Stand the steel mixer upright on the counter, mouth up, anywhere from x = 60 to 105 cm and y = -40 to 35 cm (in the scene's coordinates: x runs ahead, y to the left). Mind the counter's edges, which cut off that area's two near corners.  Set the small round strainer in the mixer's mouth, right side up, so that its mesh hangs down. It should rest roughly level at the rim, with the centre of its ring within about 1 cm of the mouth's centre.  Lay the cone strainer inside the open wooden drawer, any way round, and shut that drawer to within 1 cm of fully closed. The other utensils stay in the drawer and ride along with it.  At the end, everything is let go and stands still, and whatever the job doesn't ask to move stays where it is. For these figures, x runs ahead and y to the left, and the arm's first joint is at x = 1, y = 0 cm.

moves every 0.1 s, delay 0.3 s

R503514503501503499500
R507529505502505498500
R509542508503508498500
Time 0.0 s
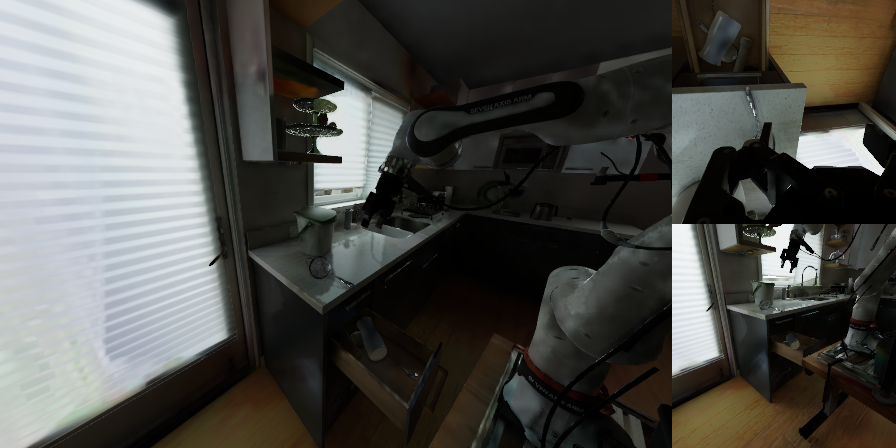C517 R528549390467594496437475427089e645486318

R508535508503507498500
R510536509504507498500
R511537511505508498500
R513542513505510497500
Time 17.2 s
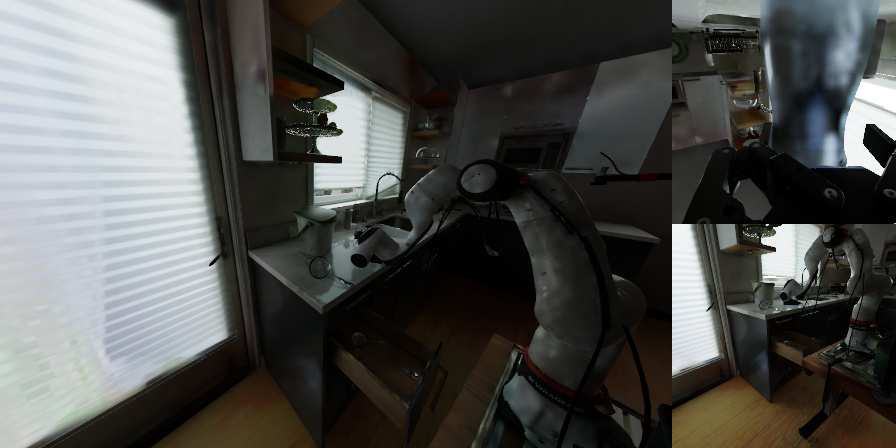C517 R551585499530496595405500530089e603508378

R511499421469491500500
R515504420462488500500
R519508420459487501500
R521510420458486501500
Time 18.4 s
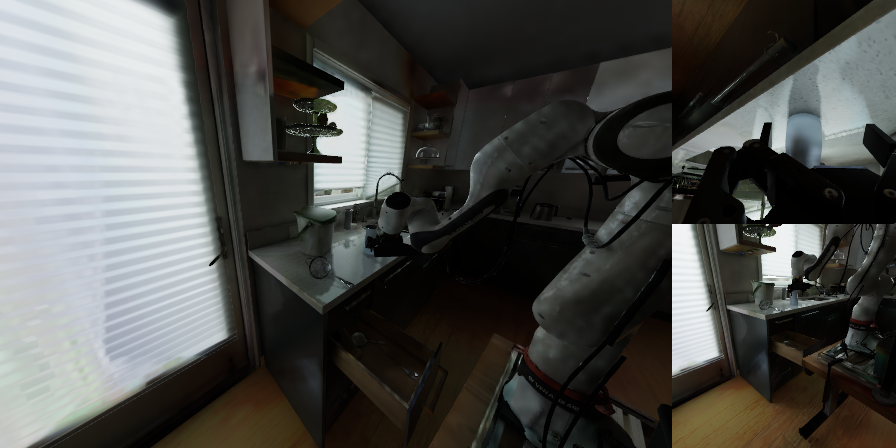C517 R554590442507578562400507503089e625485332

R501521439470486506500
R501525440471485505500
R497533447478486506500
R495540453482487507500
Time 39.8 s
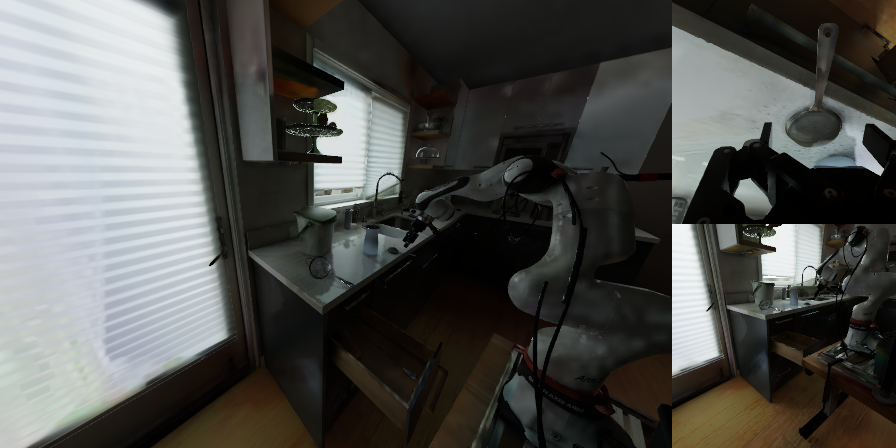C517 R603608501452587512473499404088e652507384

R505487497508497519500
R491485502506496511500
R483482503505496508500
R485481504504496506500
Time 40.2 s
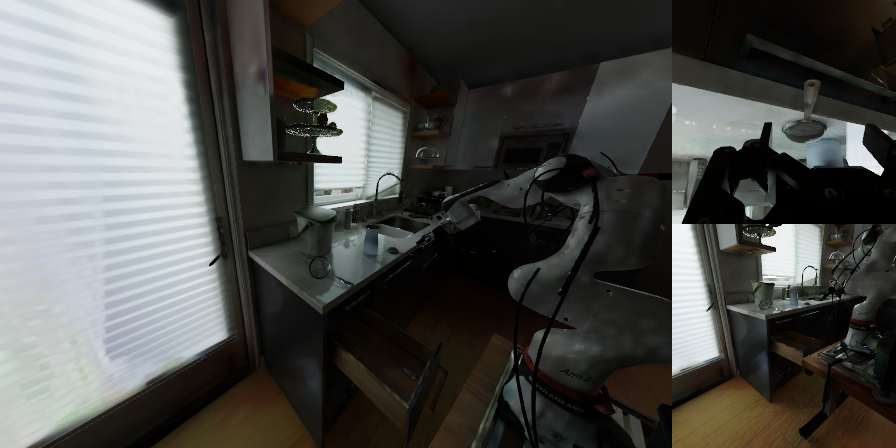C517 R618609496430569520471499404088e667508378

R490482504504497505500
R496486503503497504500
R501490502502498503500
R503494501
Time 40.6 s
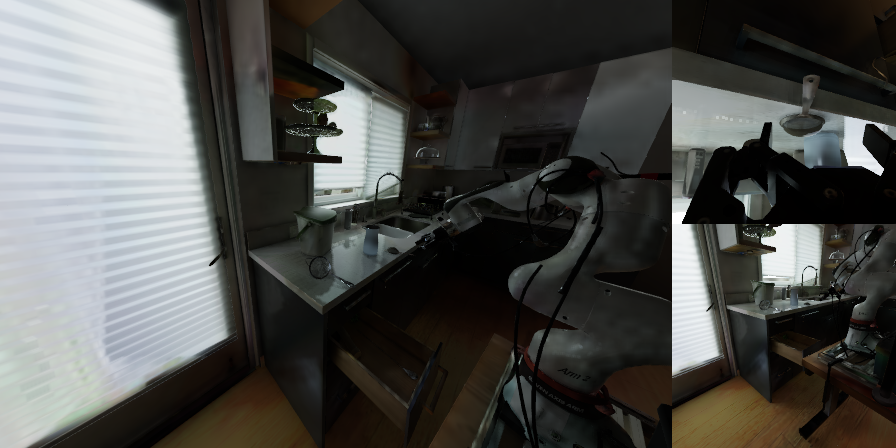C517 R615607496426565520473499404088e670510378

R502498501
hold
R498501501
R498501501
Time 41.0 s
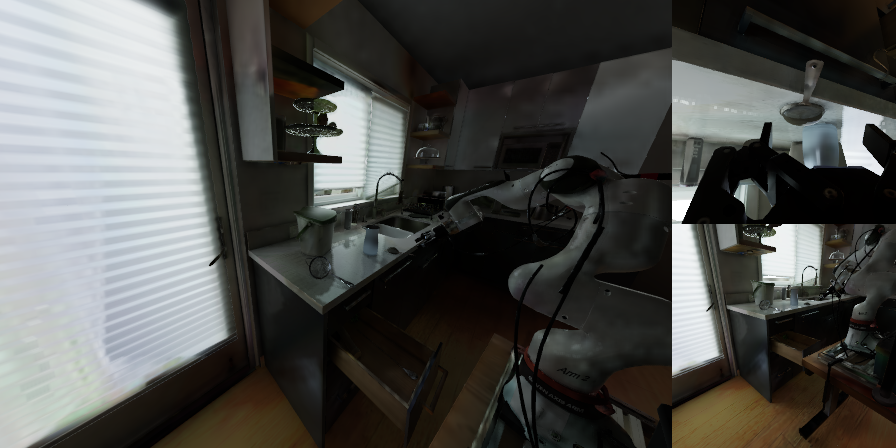C517 R615604496424562520475501403088e671510377

hold
hold
hold
hold
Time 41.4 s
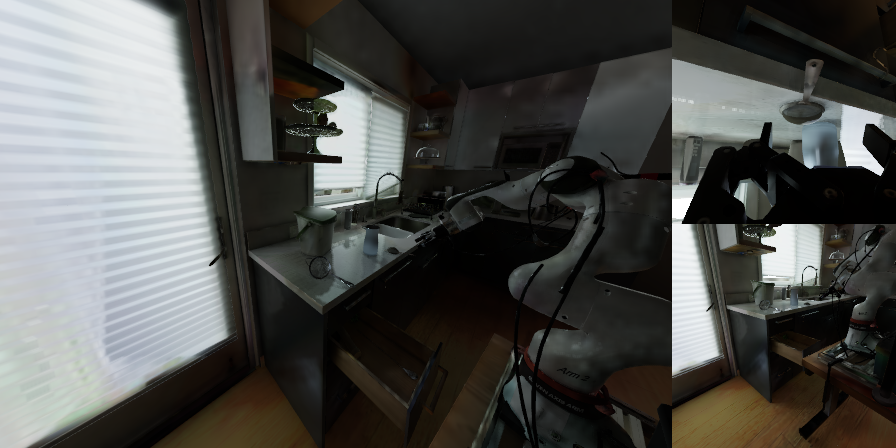C517 R615604496424562520475501403088e671510377

R499506500502500509486
R498512501505500519486
R497517501507500528474
R499521501508500534484
R500520503509500537472
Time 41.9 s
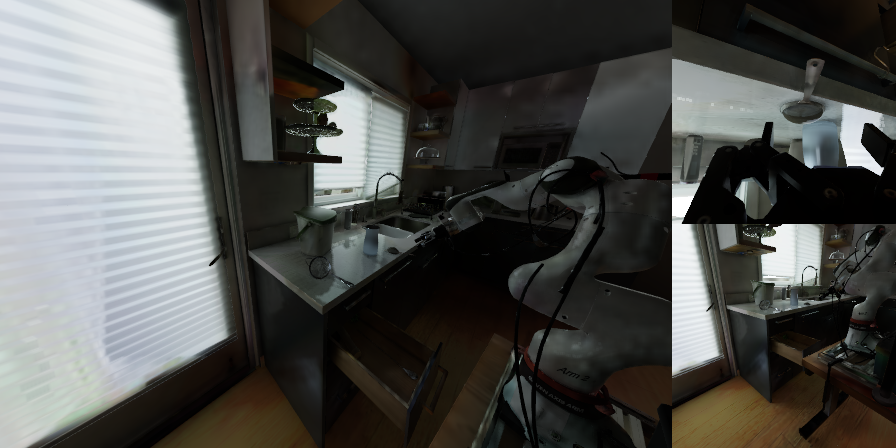C517 R614604496422559520475501403081e673512378

R499517506510501538479
R496517508509501534488
R493519510508501529500
R492517510506501521500
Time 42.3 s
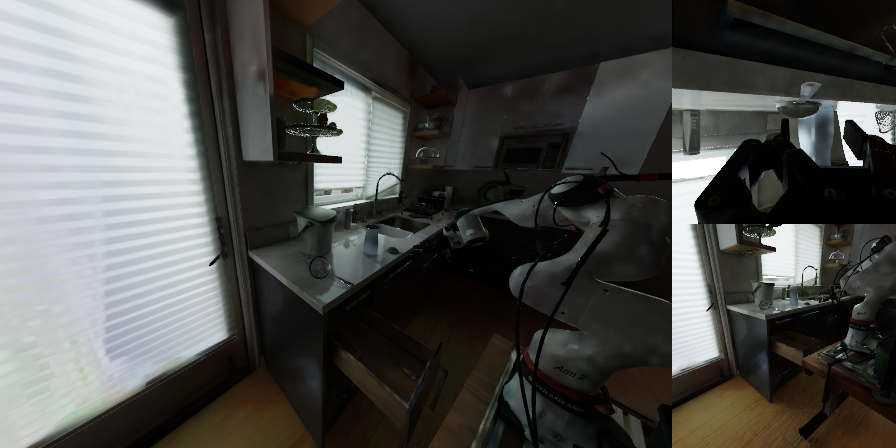C517 R614611495408533522476499403053e685526380

R492513509504501515500
R494508507503501508500
R495505505502500504500
R496502503
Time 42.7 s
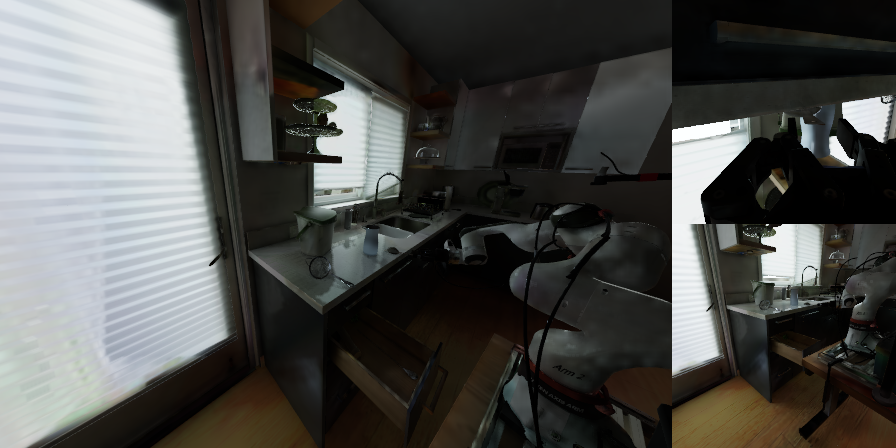C517 R612618496403506524476499403045e694547382

R496501501
R496501500
R495502499
R495503499500499498460
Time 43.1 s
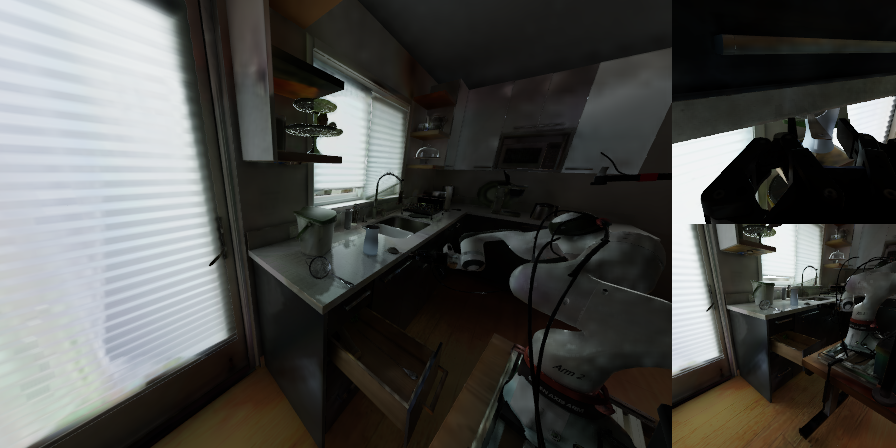C517 R612619497403499526474500403045e696554383

R497503498499499498460
R499503498499500499460
R501503499499500499467
R502503499499500499476
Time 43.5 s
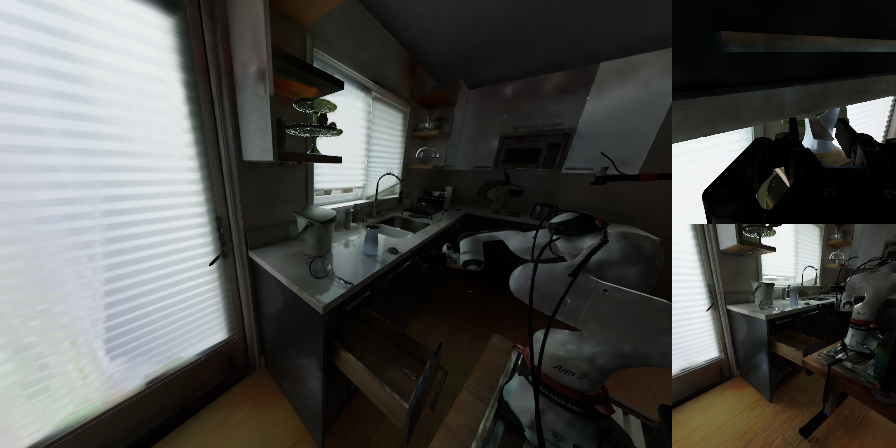C517 R611619498403499525475500403038e695554383

R502503499499500499483
R502503499499500499483
R502503499499500499483
R502503499
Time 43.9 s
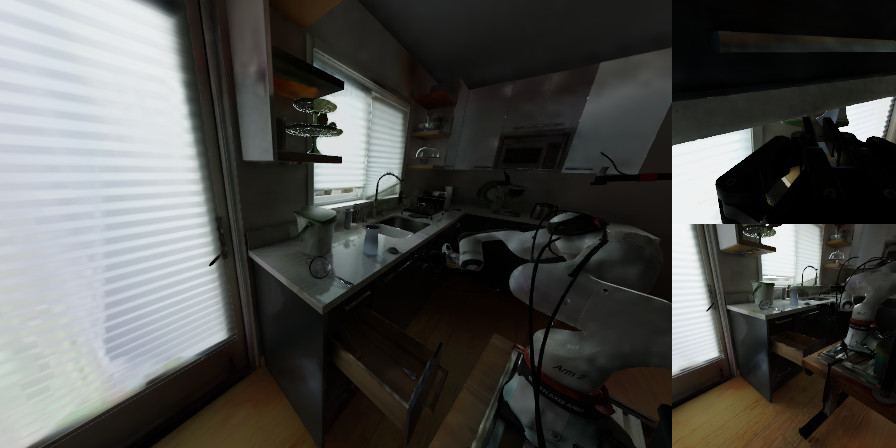C517 R611619498403499525475500403017e695554384

R502503499
R502502499
R501502499
R501499499
R500496499
R499491499
R498487499
R497480499
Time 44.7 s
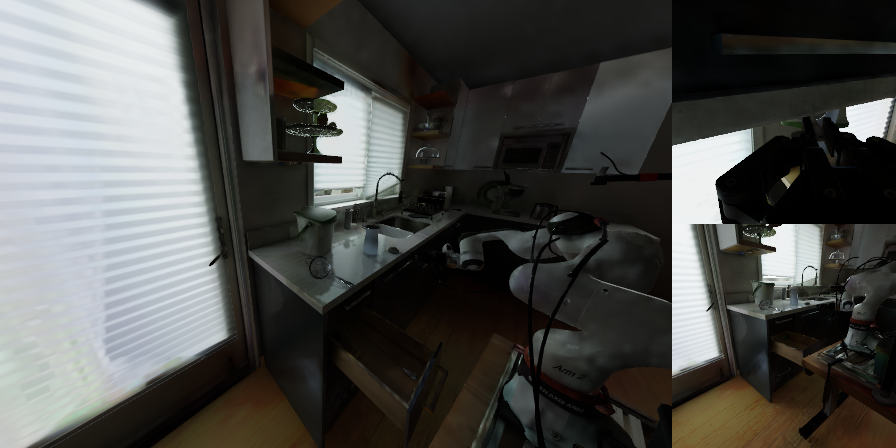C517 R611620498403500525475500403017e695553383

R496473498
R495464498493500503490e498474494
R495457497487500505490e497469492
R495453496473500508490
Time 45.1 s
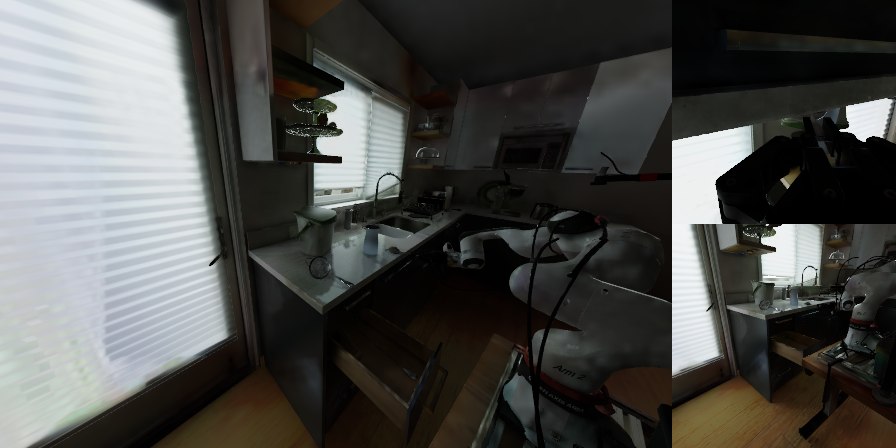C517 R612619498403501525475501403017e695551383

R494452495461499511490
R494453494452499514490
R494456493447499515490
R493459493444499516490
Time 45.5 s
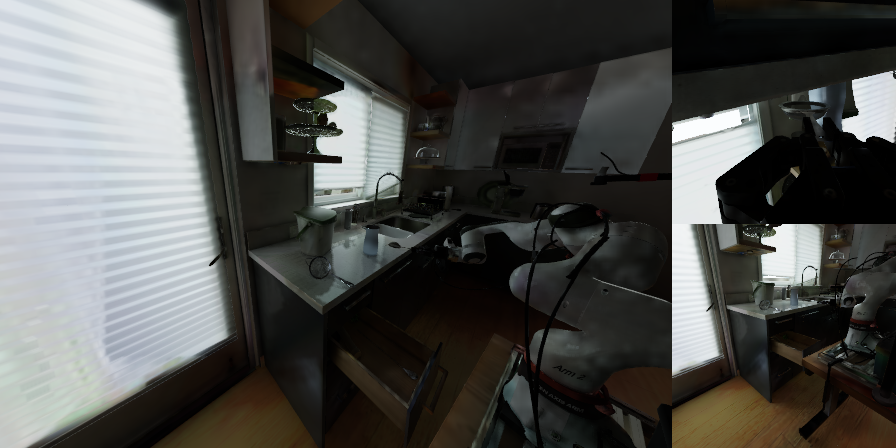C517 R613610499403502526474484405017e693545383

R493462492443499516490
R493464492442499515490
R492465493442499515490
R490466493441498515490
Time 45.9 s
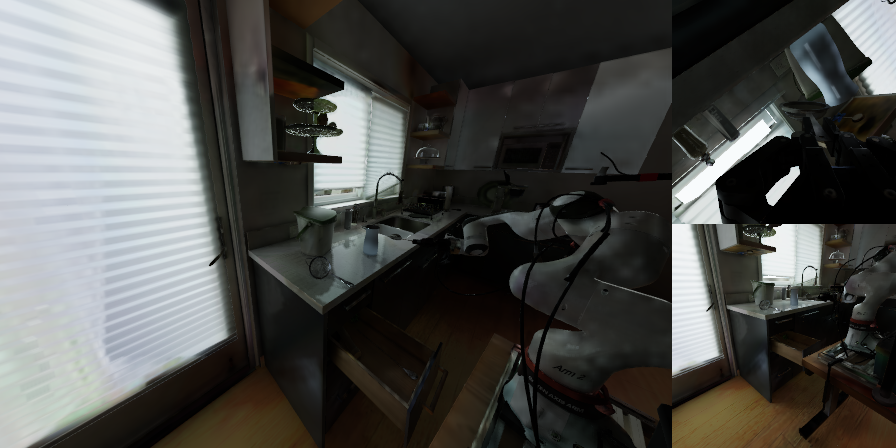C517 R613598499403501525480435426017e690535381

R489466493441498516490
R488468493441498516490
R487469492441498517490e478472496
R486471492441498517490e478473496
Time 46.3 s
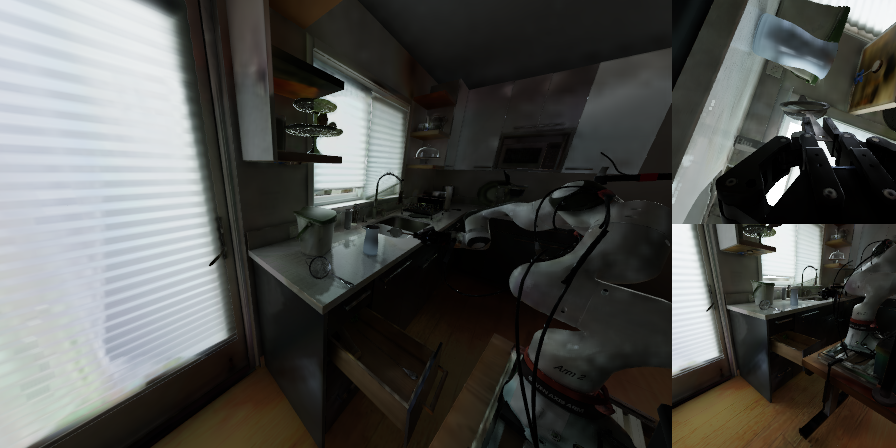C517 R612588499403501525493404474017e686527380

R485472492441498517490
R484473492441497517490
R483473492441497518490
R484474491440497518490
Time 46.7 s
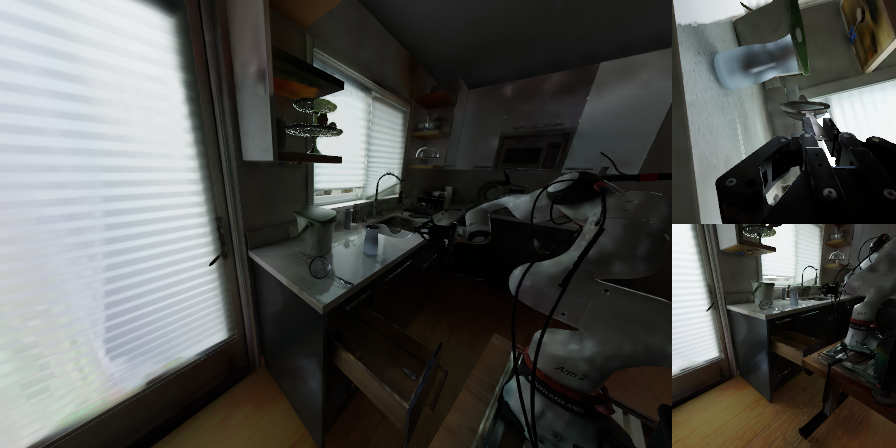C517 R610580499403499524509406532017e681520379

R484475491440497519490
R480478491444497517490
R476481491448498516490
R467487489458498513490
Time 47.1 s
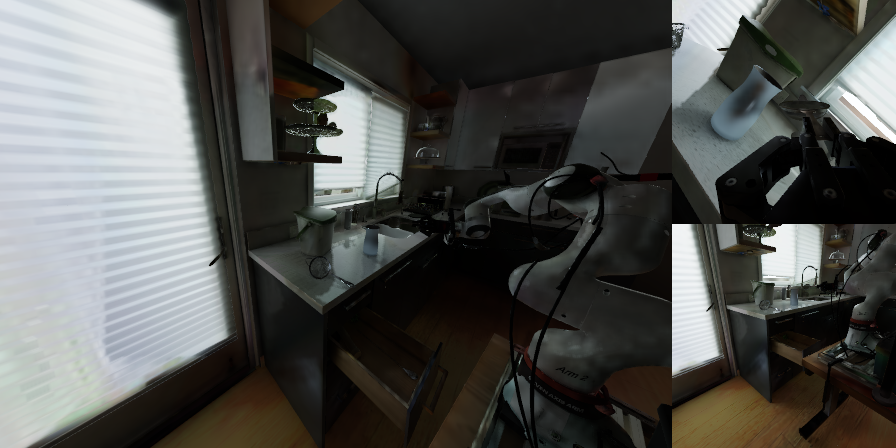C517 R607571498403497524521441578017e676515378

R458492488467498511490
R448500486478498507490e479487500
R441505487486499505490e479489503
R437510488491500502490
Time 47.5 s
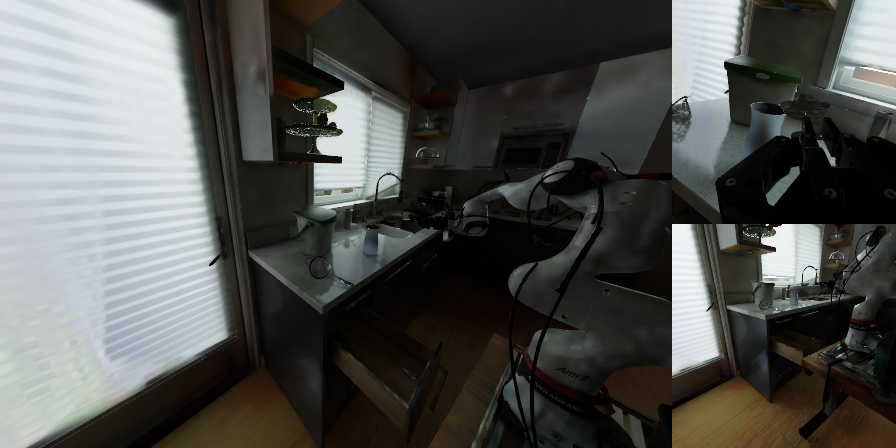C517 R602566497403495524525485596017e672511377

R437512488493501501490
R455510491495501500490
R473506493497501500490
R489504495
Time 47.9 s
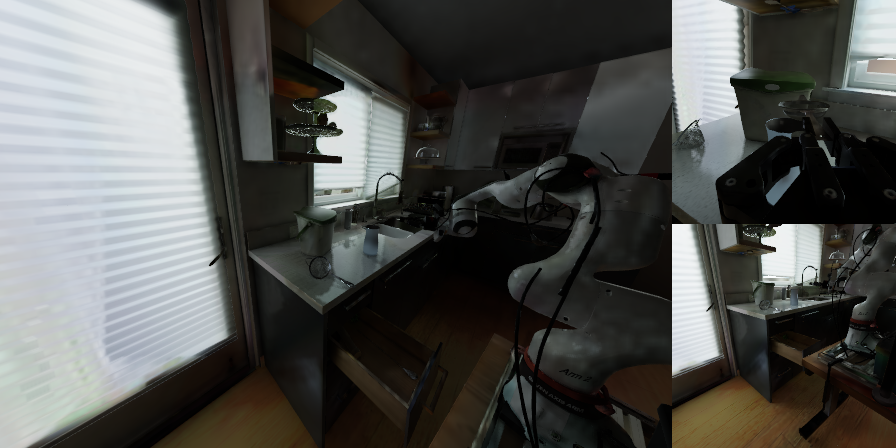C517 R586566495403493523523498597017e666508378

R496502497
R496502497
R496501497
R496500497
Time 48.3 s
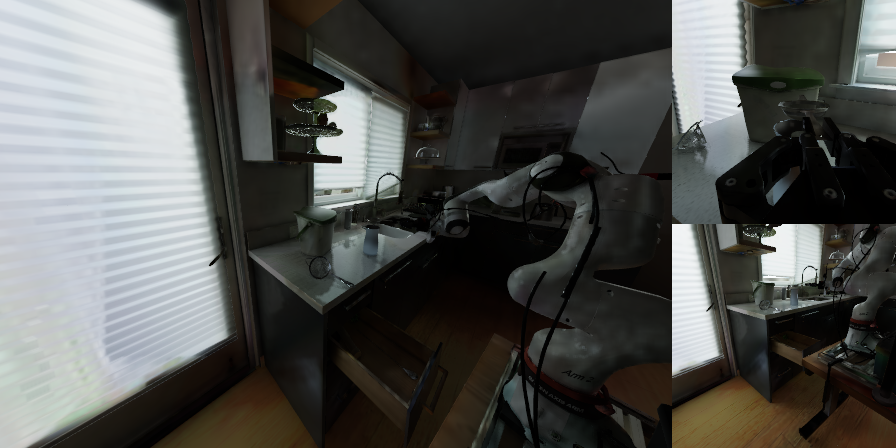C517 R578568493403494523523500597017e663507379

R498499498
hold
hold
hold
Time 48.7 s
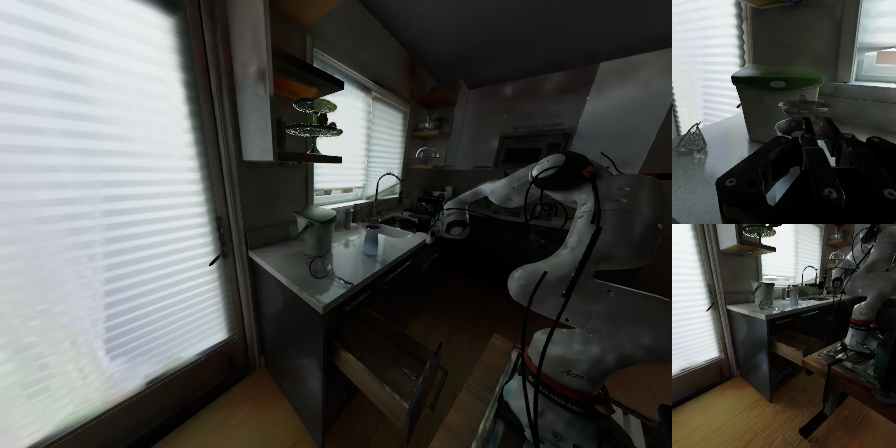C517 R577568492403494524524501597017e663507378

hold
hold
hold
hold
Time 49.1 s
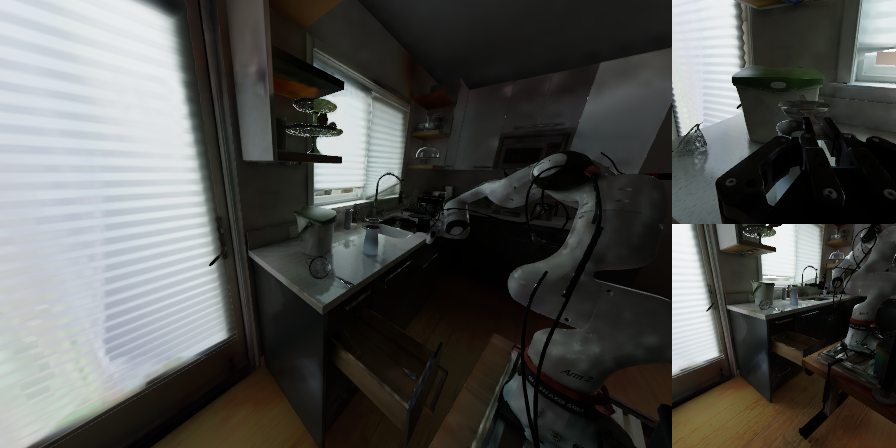C517 R577568492403494524524501597017e664507378

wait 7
R497507500501500503490
R494515499502500505490
R495521499501500505490
R495524499501500504490
R497522499
R498519500
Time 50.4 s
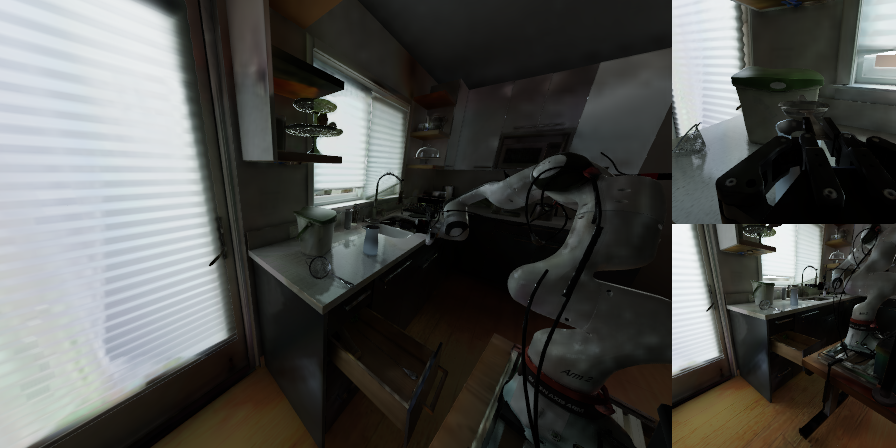C517 R577570492403492525525501597017e665508379

R498515500
R498513500
R498510500
R498508501
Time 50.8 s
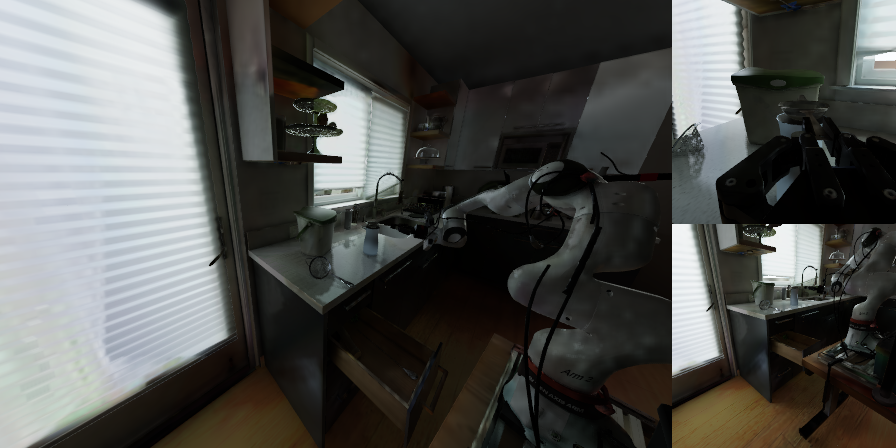C517 R576575492404487525525501597017e668513382

R498507501
R498506501
R498507500499499497533
R498507500499499497533
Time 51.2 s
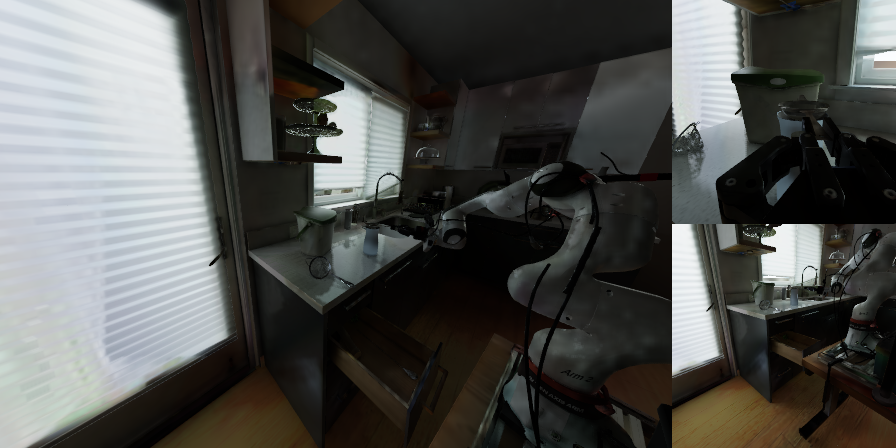C517 R576576492404487525525501597017e669514383

R498506500499499498533
R499504499500499498524
R500502499500499498516
R501500498500499499507
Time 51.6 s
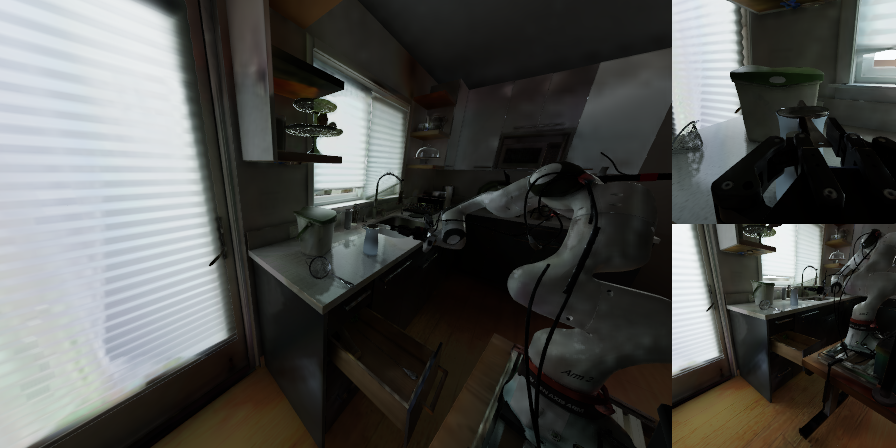C517 R576577492404488525525501597030e668514383

R501500498
R501499497
R500499497
R500499498
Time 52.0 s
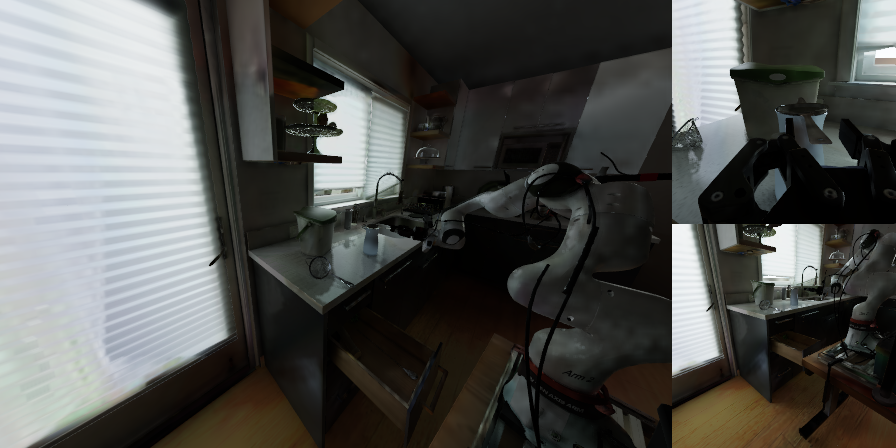C517 R576578493404488525525501597050e667514384

R500499498
R500499498
R500499498
R503497497
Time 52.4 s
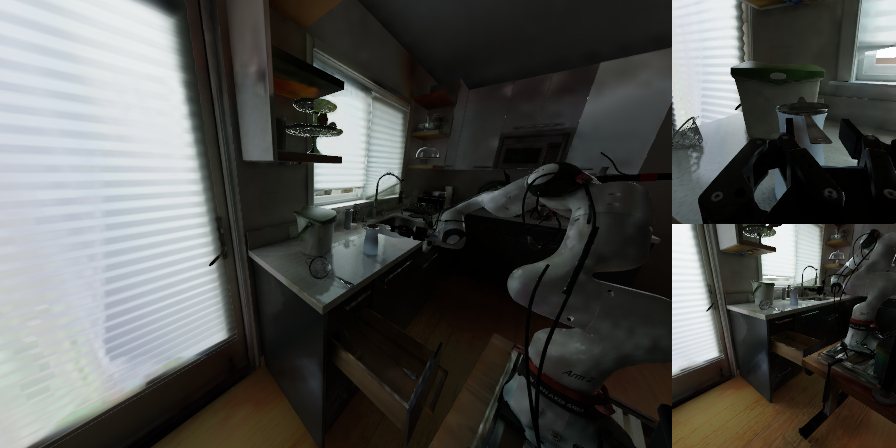C517 R576578492404489524525500597050e667514384

R505494497
R509488496
R513483494
R518476492
R521472490501499500500
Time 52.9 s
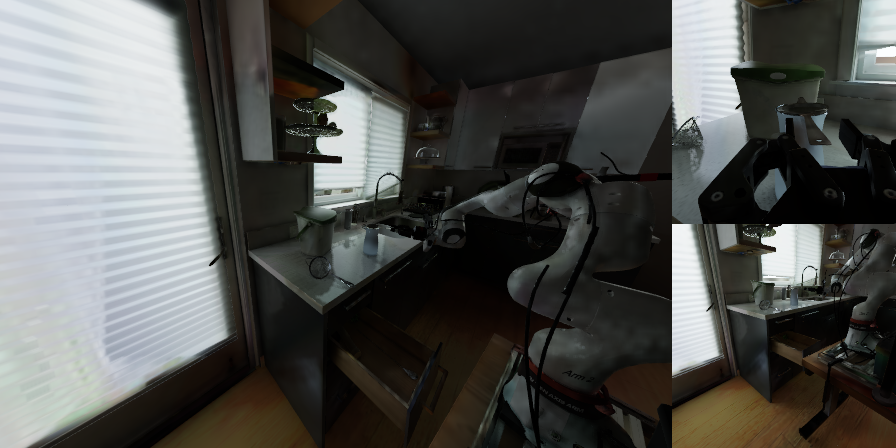C517 R576577493404490524525500597050e667513383

R515474485505497496500
R507476480509495493500
R491484475517491488500
R478490471523488484500
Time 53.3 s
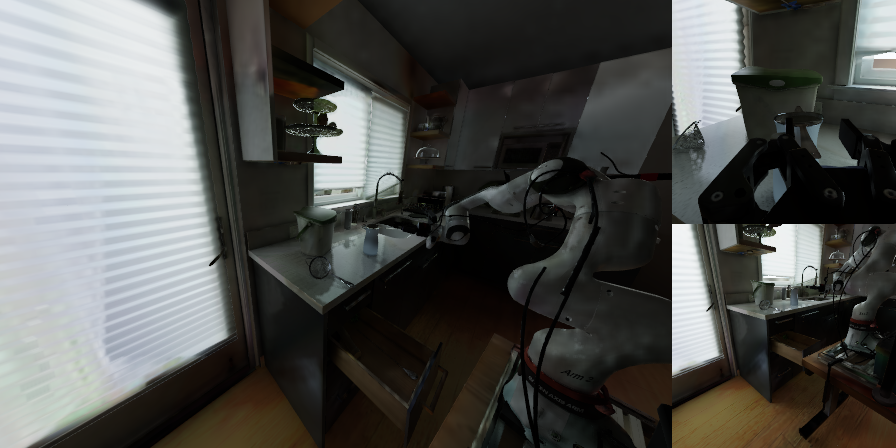C517 R580571492403490524524499597050e666510380

R470495470528486481500e474480488
R466497471531486480500e470480488
R465498472532485479500
R466500474533485479500
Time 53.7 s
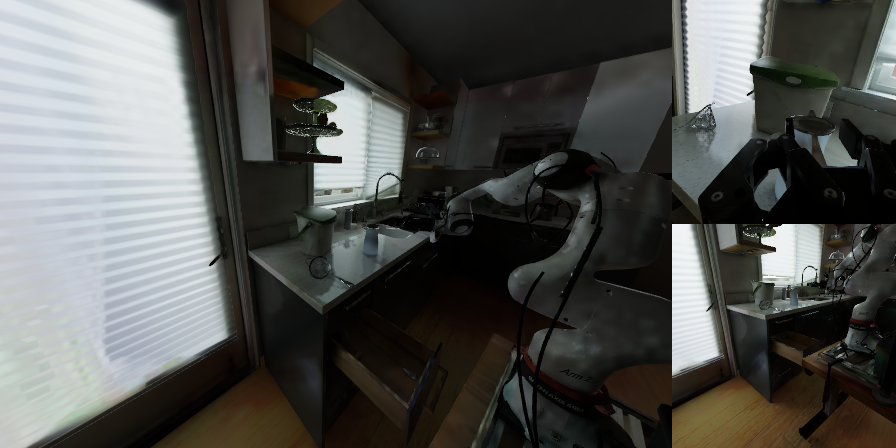C517 R579567486401500514514482597050e662504376

R468501476534486478500
R469502478534486478500
R468503478534486479500
R468505477534485479500
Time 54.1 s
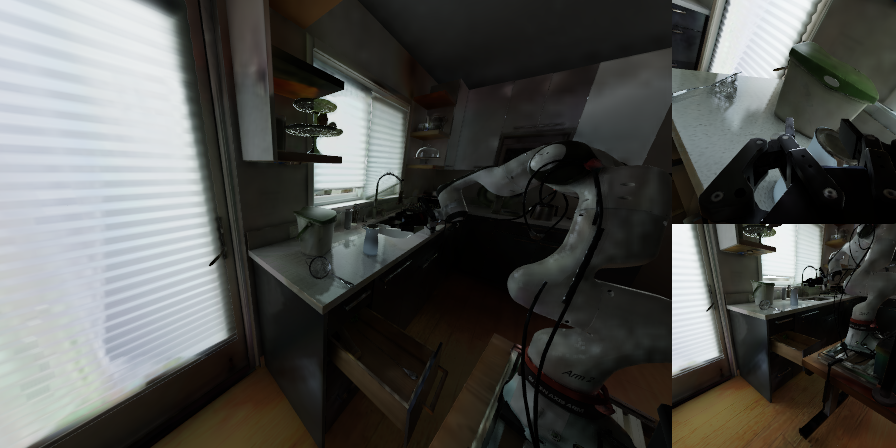C517 R568567477402519500492454589050e653499372

R468508476533484480500
R468510476533483480500
R468511475532481482500
R468512475530480483500
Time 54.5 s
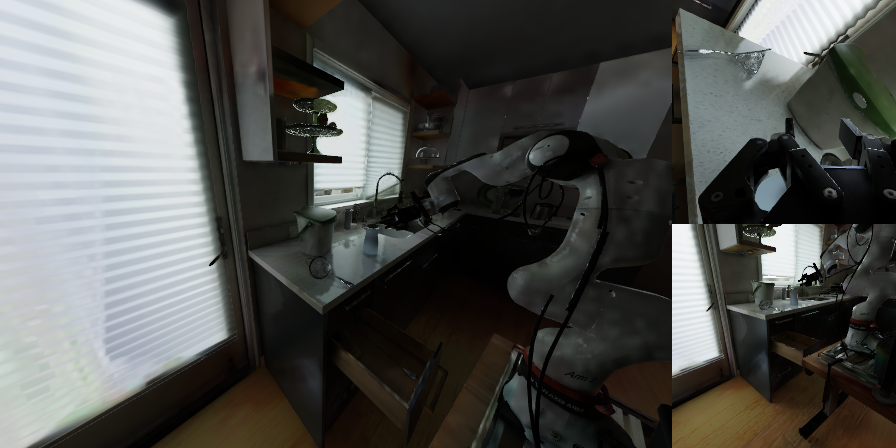C517 R558566471408540494467434568050e644494366

R467514475528477484500
R467515476527475485500
R465516476525472487500
R464516477523471489500
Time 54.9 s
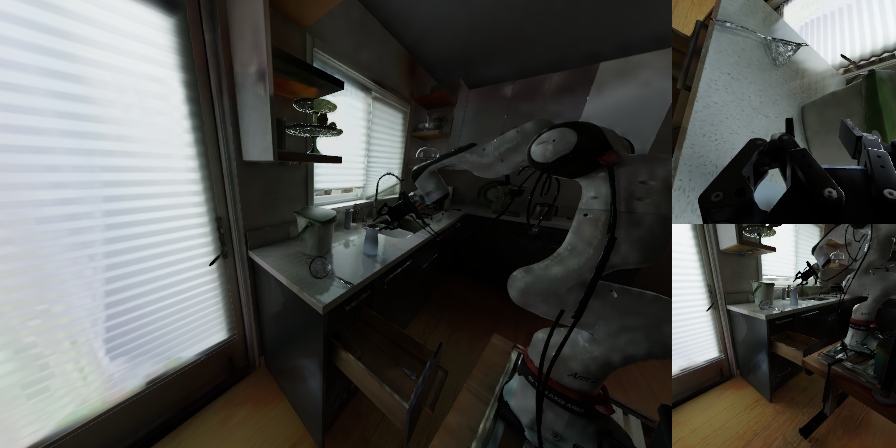C517 R548568462419559491443427539050e635490360

R462515478521468490500e495506516
R459514479519466491500
R457515480516464493505
R455517481513463494505
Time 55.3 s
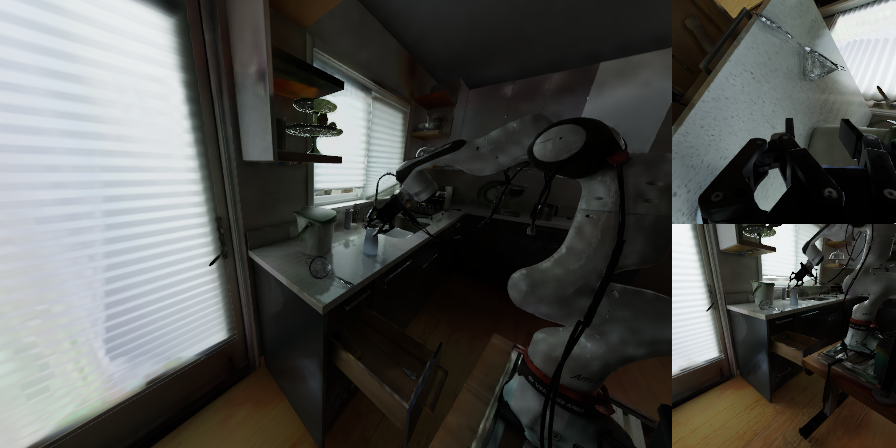C517 R538573453435574486424435505050e630489358

R455520481511461495506
R455521480508460495500
R454521479507459494500
R454521479506459494500
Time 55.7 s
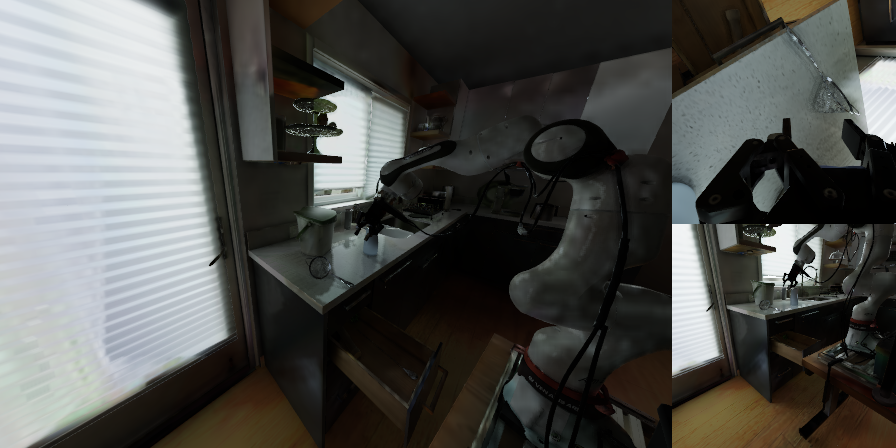C517 R528577444453586481420449468055e627491362

R453521479506459493500
R453521479505459493500
R465516487502470496500
R477512496499481500500e480522522
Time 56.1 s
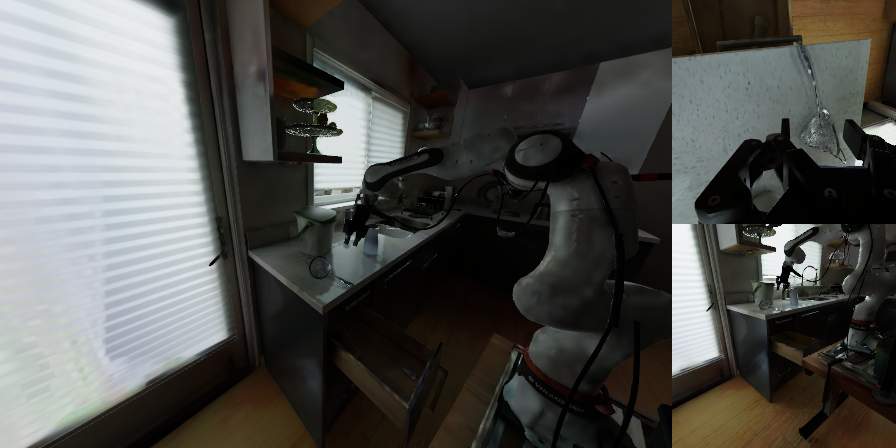C517 R516583436473593477432464436057e622497372

R489508504497489503500
R497505508497493503500
R498504505497494503500
R496504501497494503500
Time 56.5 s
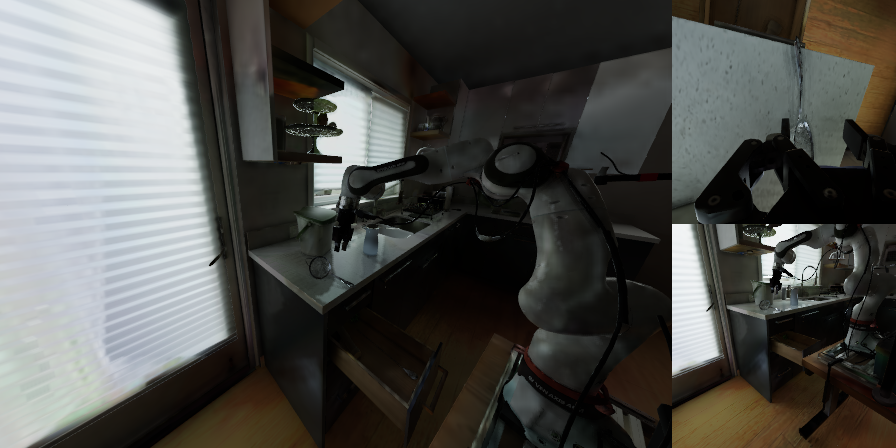C517 R507586430486596477448473419057e614503378

R495504499497495503500
R495504498497497502500
R496502497498498502500
R497500497
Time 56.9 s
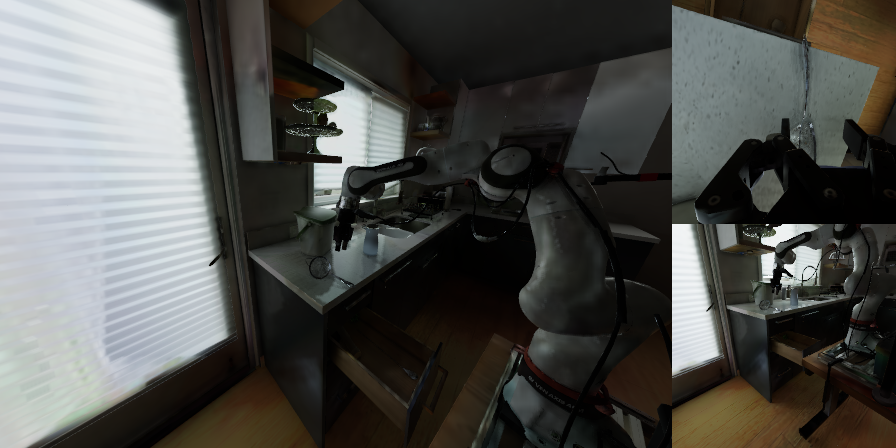C517 R507587432486596476452472417057e614504379

R499498498
R500497499
R500497499
R501498499
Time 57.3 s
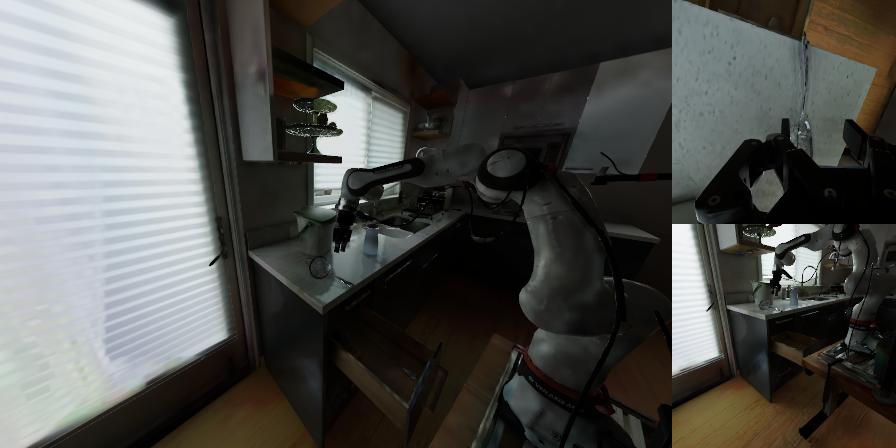C517 R506588432485595473455469416057e613506381

R501499499
R501499499
R502499499
R502499499
R502500500
R502500500
R502500500
R502501499
